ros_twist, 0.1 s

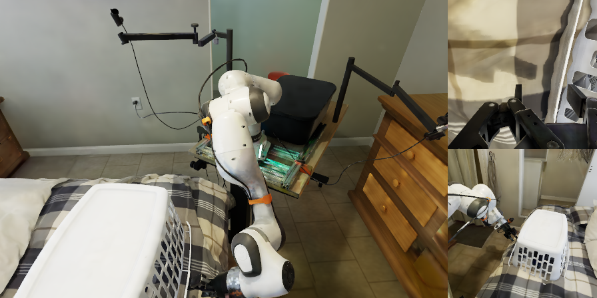R 626 159 38, 20 -72 -66, 36 -58 73, 54. Camera 934 454 900, -69 -43 -59, -53 85 0

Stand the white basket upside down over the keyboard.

twist: {linear: {x: -0.016, y: 0.058, z: 0.064}, angular: {x: 0.02, y: 0.01, z: -0.03}}
gripper: {position: 0.055}
